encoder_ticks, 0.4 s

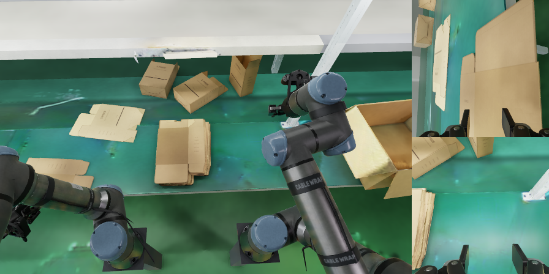R joints -73 -53 -112 -78 83 15, 369 -345 427, 46 1 -89, -1 -100 -1, 52. L joints 16 -110 -121 -88 47 -130, 216 664 67, 81 -35 -48, -50 4 -86, 39. Camera -143 -39 1076, 54 -4 -84, -5 -100 1
1215,1441,779,1157,2988,2222,52,2232,791,674,1046,2588,565,39

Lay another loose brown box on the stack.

1215,1441,779,1157,2988,2222,53,2411,534,691,848,2485,992,37
